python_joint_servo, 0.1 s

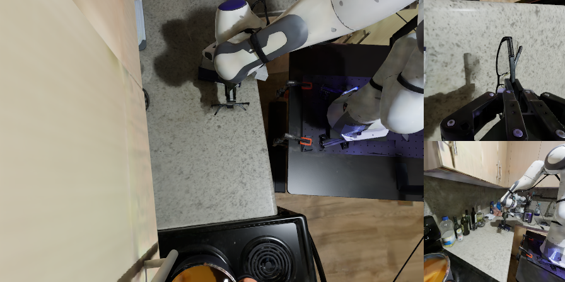R joints -12 8 0 -142 38 134 -48, 429 2 106, -6 47 -88, -7 88 48, 8. Camera 474 272 1036, 1 -15 -99, -100 -5 0
arm.servo_j([-0.202, 0.136, 0.005, -2.484, 0.669, 2.334, -0.844])
arm.gripper.move(0.008)

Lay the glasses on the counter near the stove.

arm.servo_j([-0.140, 0.113, 0.067, -2.528, 0.738, 2.399, -0.826])
arm.gripper.move(0.000)
